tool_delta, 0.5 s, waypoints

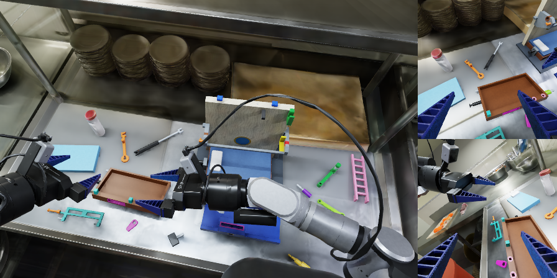R -154 684 264, -99 8 14, 16 53 83, 103. L -319 662 312, 43 58 69, 86 -2 -51, 103. Camera 851, 0 86 51, 100 0 0

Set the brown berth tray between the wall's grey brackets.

R428537528489462481500
